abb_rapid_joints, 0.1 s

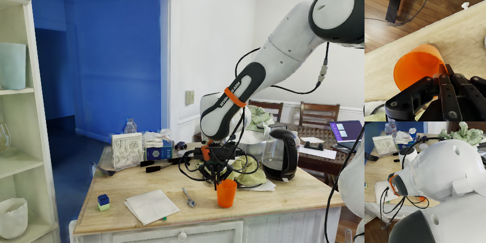R joints -38 9 17 -134 -10 138 57, 457 -188 69, -10 -4 -99, 93 35 -11, 4. Camera 118 556 507, 54 -81 -23, -83 -56 2
MoveAbsJ [-38.2,9.3,17.0,-134.1,-10.2,138.5,56.6], vmax, fine, tool0;
g_MoveTo 3.9;

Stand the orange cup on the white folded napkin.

MoveAbsJ [-38.3,7.9,17.3,-133.7,-9.1,136.6,55.9], vmax, fine, tool0;
g_MoveTo 0.2;
